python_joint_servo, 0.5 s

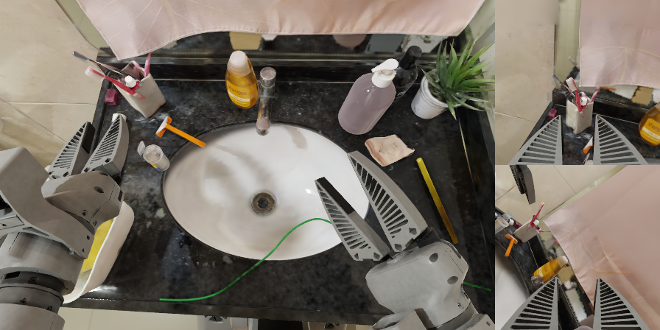R joints -126 -2 3 -127 -50 28 16, 447 -55 191, 86 51 -2, 30 -47 83, 53. L joints 113 28 -4 -146 -55 38 46, 518 287 162, 89 13 -43, 20 -97 13, 44. Camera 332 44 550, 33 5 -94, 5 -100 -4
right.servo_j([-2.201, -0.039, 0.055, -2.212, -0.870, 0.495, 0.271])
right.gripper.move(0.053)
left.servo_j([1.969, 0.494, -0.078, -2.541, -0.959, 0.666, 0.797])
left.gripper.move(0.044)

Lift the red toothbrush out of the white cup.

right.servo_j([-2.043, -0.118, 0.033, -2.023, -0.764, 0.616, 0.269])
right.gripper.move(0.036)
left.servo_j([1.823, 0.374, -0.052, -2.434, -0.964, 0.705, 0.820])
left.gripper.move(0.031)
